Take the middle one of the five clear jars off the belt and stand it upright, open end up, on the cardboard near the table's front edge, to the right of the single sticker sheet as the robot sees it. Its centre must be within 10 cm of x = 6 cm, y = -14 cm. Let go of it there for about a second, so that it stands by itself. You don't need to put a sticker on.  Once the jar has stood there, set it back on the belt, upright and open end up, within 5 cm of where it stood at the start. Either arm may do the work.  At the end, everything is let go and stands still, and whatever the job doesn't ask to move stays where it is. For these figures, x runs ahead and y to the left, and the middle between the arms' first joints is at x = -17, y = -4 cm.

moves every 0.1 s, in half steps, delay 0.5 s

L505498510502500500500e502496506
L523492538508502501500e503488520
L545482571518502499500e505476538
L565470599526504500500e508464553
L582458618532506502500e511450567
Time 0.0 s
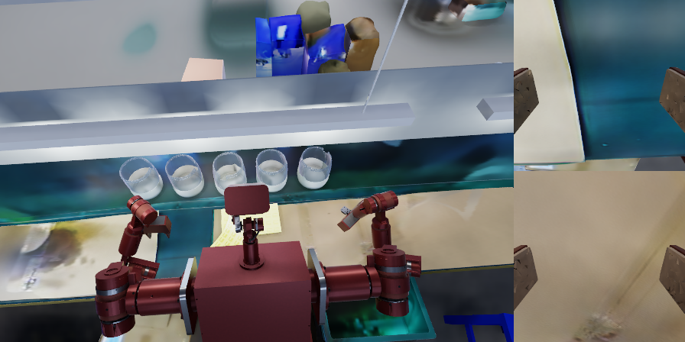C556 R588800384499597525575484565074e616786331 L381801366500600498600500503074e361781325

L595450631536506500500e513438573
L603442635538508501500e515428575
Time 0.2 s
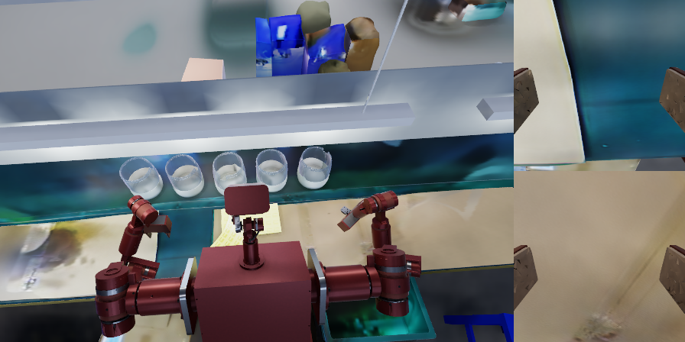C556 R588800384499597525575484565074e616786331 L383800369499600500600501502074e361780328

L603434631540508503500e519420573
L602432623542508503500e519416567
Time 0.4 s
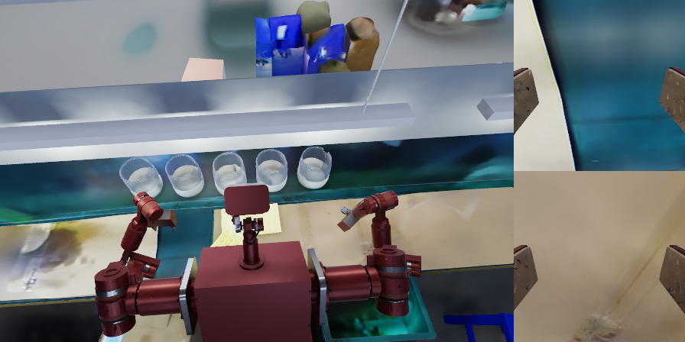C556 R588800384499597525575484565074e616786331 L388798377499600507600501501074e362777331

L595432613540508501500e520416558
L585434602536508502500e521418550
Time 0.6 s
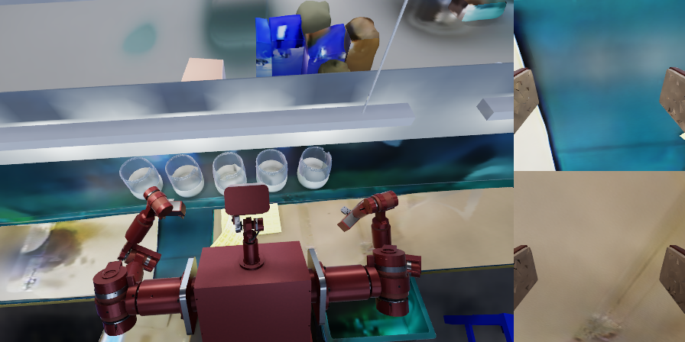C556 R588800384499597525575484565074e616786331 L397793390499598520600501499074e363772339

L572440587530508502500e519424541
L555450568526508502500e514436529
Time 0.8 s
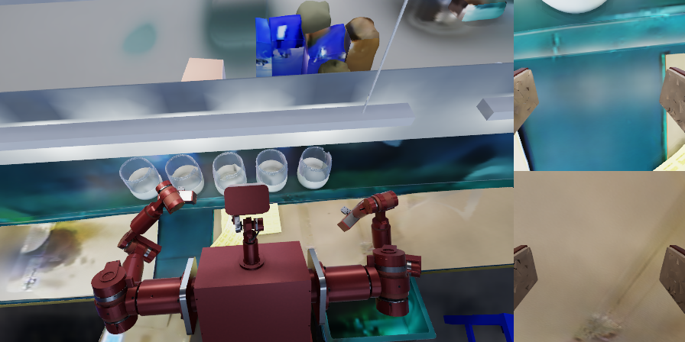C556 R588800384499597525575484565074e616786331 L412785408499593538600503496074e366761349

L539462549520506501500e511452519
L522476528510504501500e507472511
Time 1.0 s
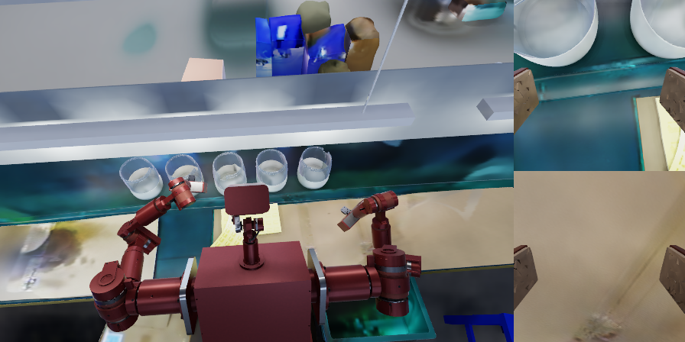C556 R588800384499597525575484565074e616786331 L420780418499588548600504494074e367754354

L509490511e504490504
hold
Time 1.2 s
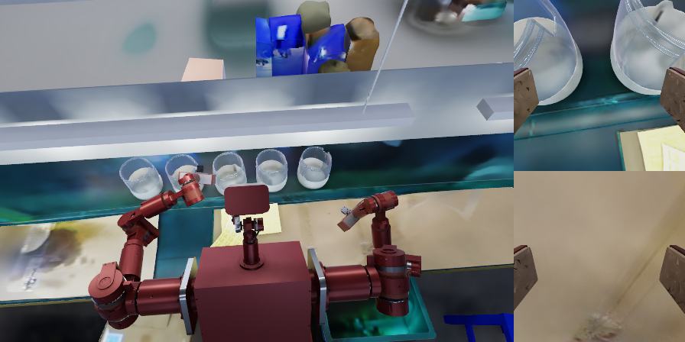C556 R588800384499597525575484565074e616786331 L429773428500581559600506492074e370746359

hold
hold
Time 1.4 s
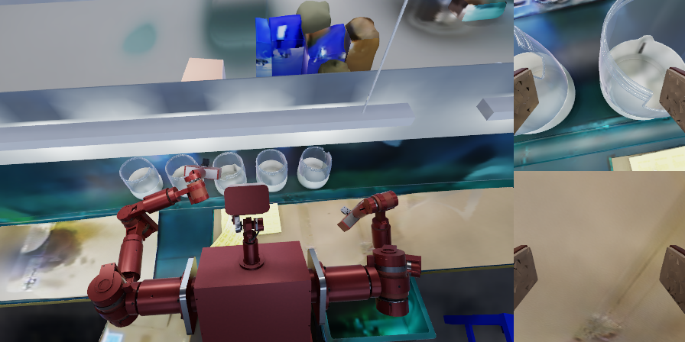C556 R588800384499597525575484565074e616786331 L435768436501574567599507490074e371739362

hold
L499500510498500500486
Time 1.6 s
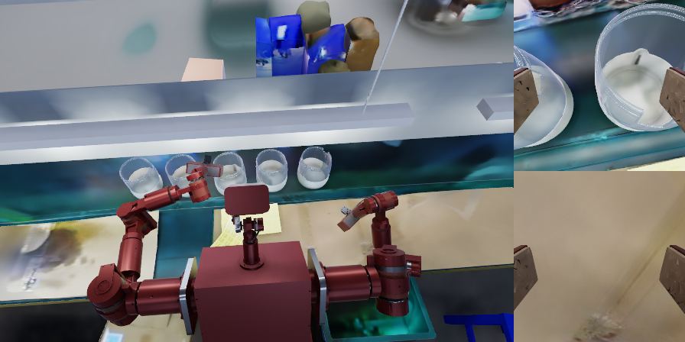C556 R588800384499597525575484565074e616786331 L436767437502573568599508489074e372737363

L498502522498500500486
L498502526498500500482
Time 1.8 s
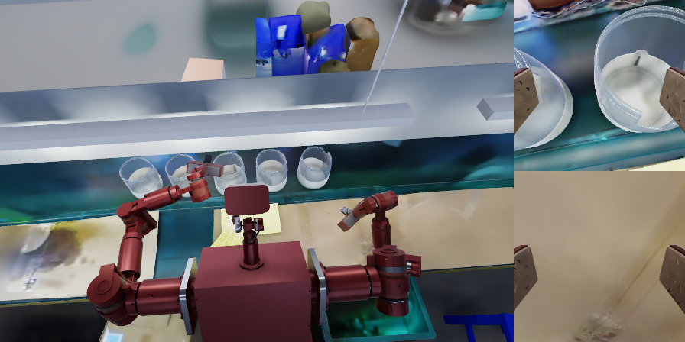C556 R588800384499597525575484565074e616786331 L436767437502573568599508489074e372737363

L500502526498500500484
L500502524498500500485
L498504524496500502488
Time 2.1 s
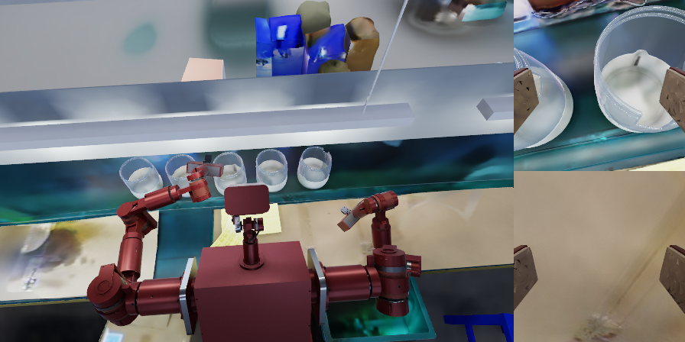C556 R588800384499597525575484565074e616786331 L436767438501573568599508490069e372737363

L500508524
L500508524498500500500
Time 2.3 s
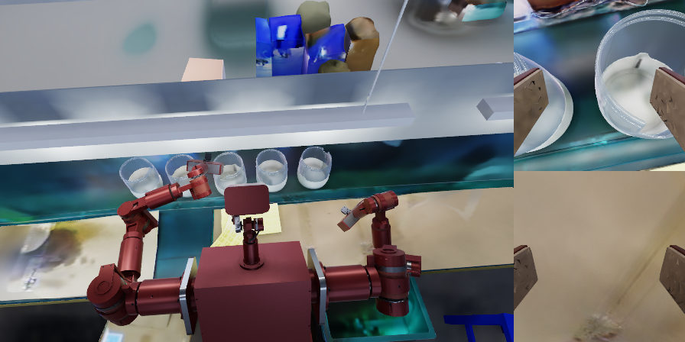C556 R588800384499597525575484565074e616786331 L435767441501574567599507490051e373736363

L498514522
L501516518496500500500
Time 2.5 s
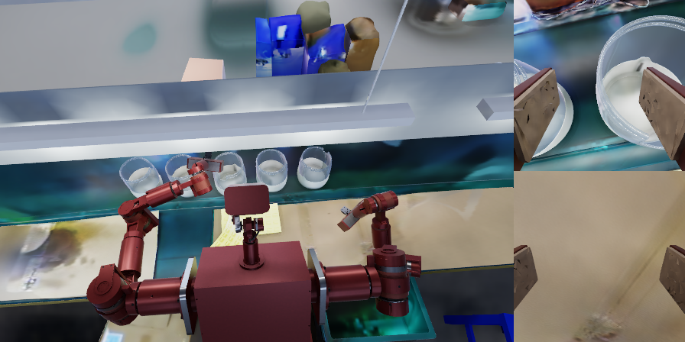C556 R588800384499597525575484565074e616786331 L435767443502574567599507490044e374735364

L501520514
L501524512496500500500
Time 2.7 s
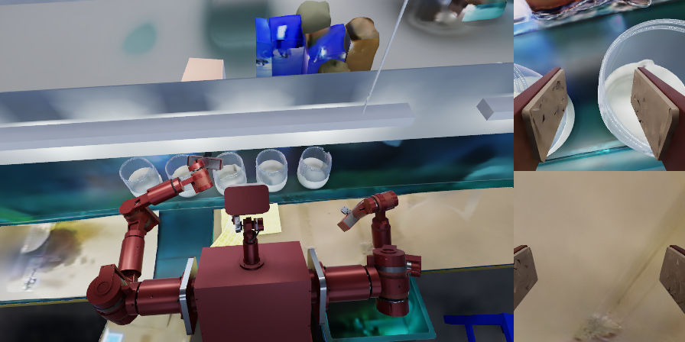C556 R588800384499597525575484565074e616786331 L435768446501575566599508490037e375734364

L499522510
L499524510
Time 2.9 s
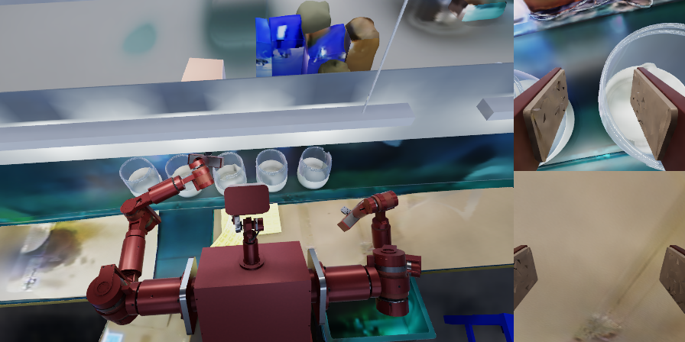C556 R588800384499597525575484565074e616786331 L435769449501576565599508490037e376734365

L501526508498500500500
L502526506
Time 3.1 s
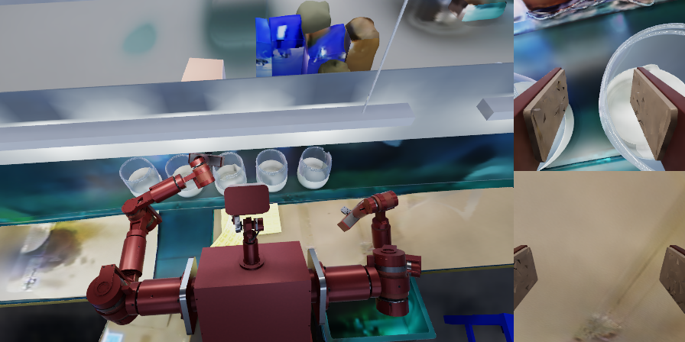C556 R588800384499597525575484565074e616786331 L435771451501577564599507490037e378734365

L502524506
L502526506
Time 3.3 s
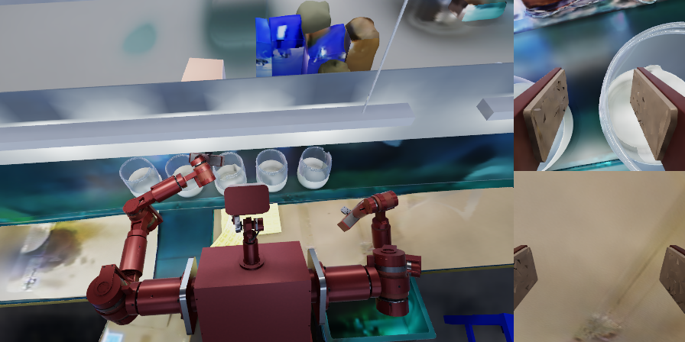C556 R588800384499597525575484565074e616786331 L435774452501577563599507490037e378735365

L502526506
L500526504
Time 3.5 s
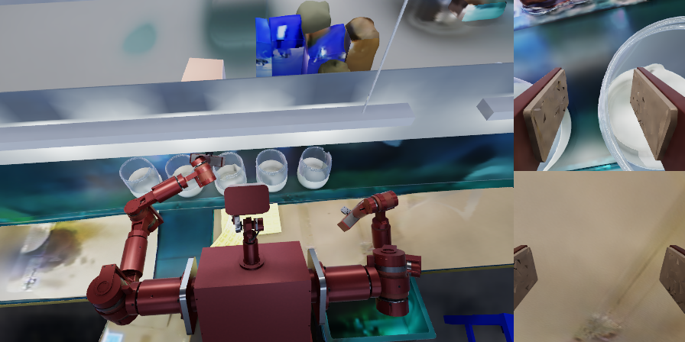C556 R588800384499597525575484565074e616786331 L435776453501578563599507490037e379736365

L500526504
L502526506
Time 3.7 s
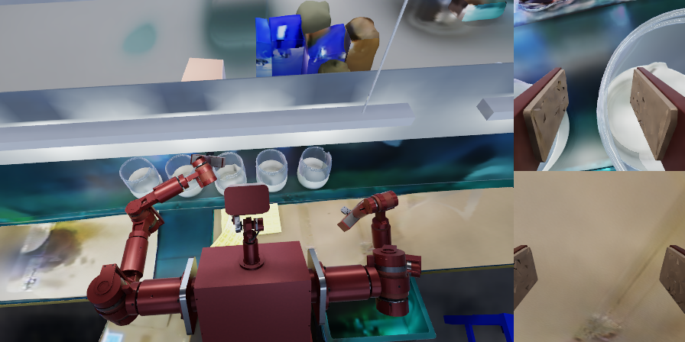C556 R588800384499597525575484565074e616786331 L435779454501578562599507490037e380737365

L500514504498500500463
L500504500498500500463
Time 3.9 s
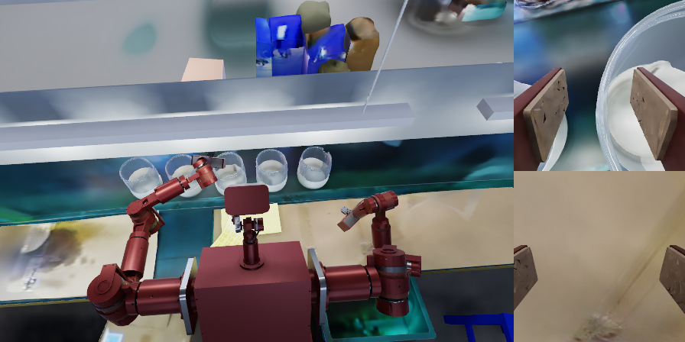C556 R588800384499597525575484565074e616786331 L436782454501578562599507490037e380738364

L500500500500500500490
L500500500500500500494
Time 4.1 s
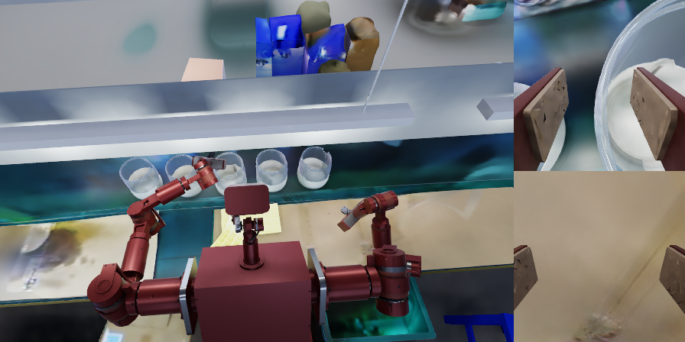C556 R588800384499597525575484565074e616786331 L435784455501578562599507489037e380739364

L500500500500500500494
L500500500500500500494
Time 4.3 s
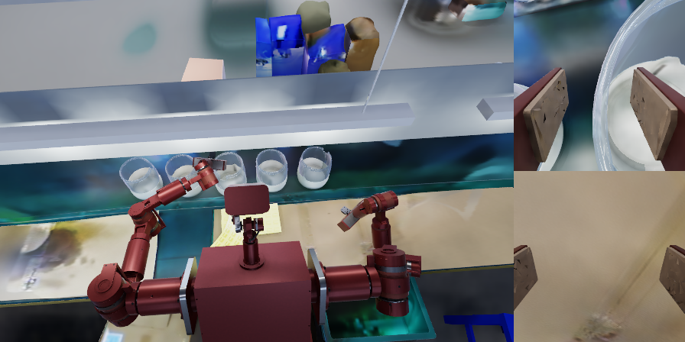C556 R588800384499597525575484565074e616786331 L436787455501578562599507489010e381740364

L500490498
L500480496
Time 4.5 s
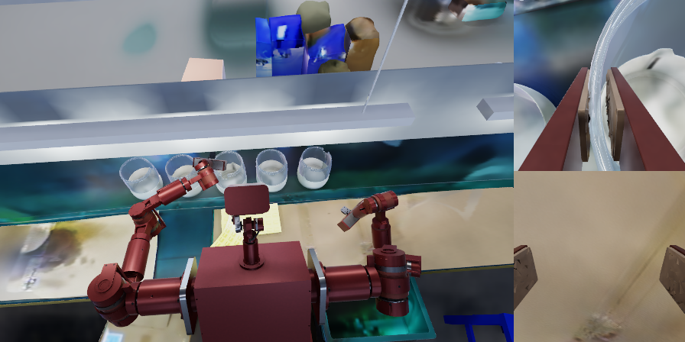C556 R588800384499597525575484565074e616786331 L436787455501578562599507489007e381740364

L501476492
L501476488
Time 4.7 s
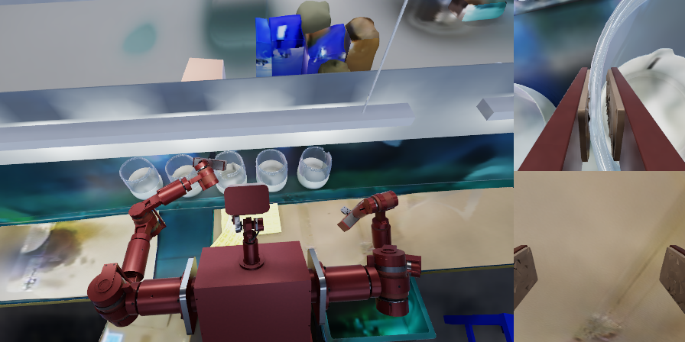C556 R588800384499597525575484565074e616786331 L436787455501578562599507489007e381740364

L501480486
L501482484
L501482484
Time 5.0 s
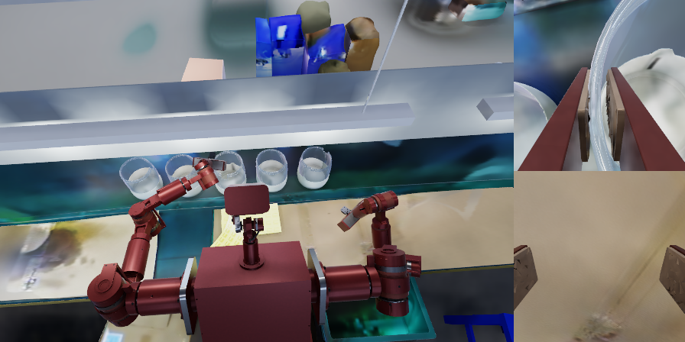C556 R588800384499597525575484565074e616786331 L435786455501579561599508489007e381739364

L501482484
L501482482
